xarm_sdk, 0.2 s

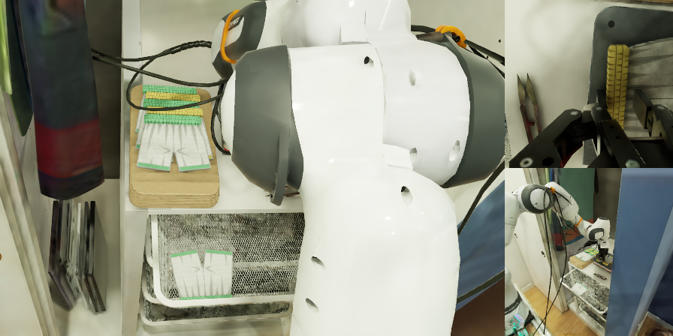R 642 -77 61, 0 0 -100, 100 8 0, 33. Camera -10 184 885, 55 -22 -81, -9 -98 20
arm.set_servo_cartesian([641.9, -76.9, 61.3, 180.0, 0.2, 94.7])
arm.set_gripper_position(319)

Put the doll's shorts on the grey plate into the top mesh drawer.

arm.set_servo_cartesian([639.9, -76.5, 63.3, 180.3, 0.1, 94.8])
arm.set_gripper_position(315)
